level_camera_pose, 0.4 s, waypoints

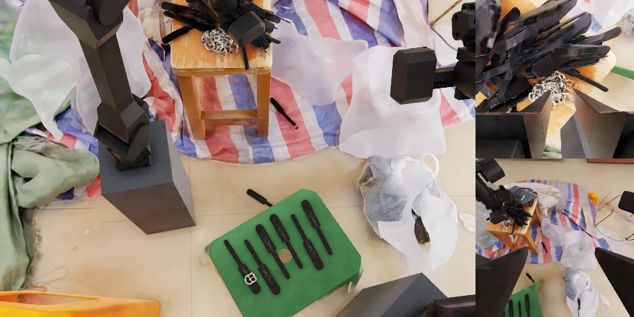R 264 460 332, -10 65 76, 99 0 13, 86. L -32 686 572, 9 99 7, 60 0 -80, 27. Camera 742, -2 93 37, 100 2 0
R566615333490565576599500513086 L492671393509599507560500420027

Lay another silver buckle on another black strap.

R566615333490565575599500513086 L483669398509599509559502419027
